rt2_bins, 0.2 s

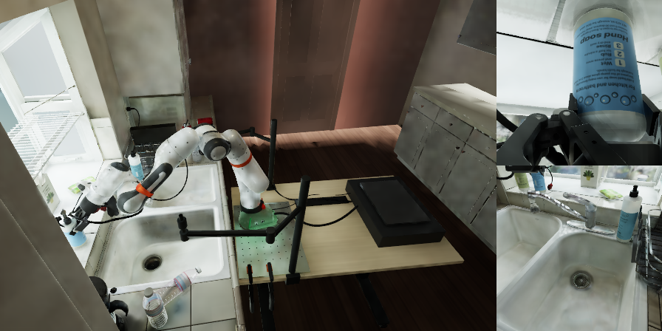R 773 286 184, 69 25 -68, -35 94 0, 59. Camera 128 1158 1090, -8 -80 -59, -99 10 0

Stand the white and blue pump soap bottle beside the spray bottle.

0 128 128 128 128 128 128 128
